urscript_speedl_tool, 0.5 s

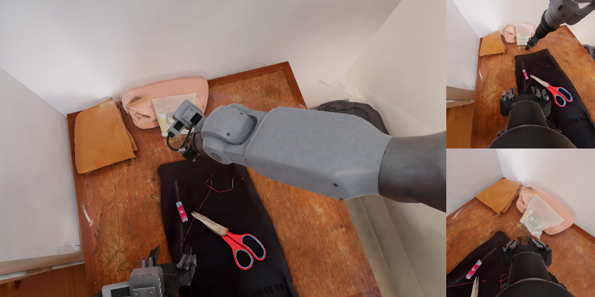R -96 741 229, -37 90 23, 53 0 85, 19. L -108 670 -25, -4 88 47, 100 0 9, 59. Camera 752, 0 96 28, 100 0 0

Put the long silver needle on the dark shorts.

speedl(in_tool([-0.002, 0.001, 0.003, 0.01, 0.01, -0.01]), a=5) # right
rq_move(255) # right
speedl(in_tool([0.000, 0.000, 0.000, 0.00, 0.00, 0.00]), a=5) # left
rq_move(84) # left
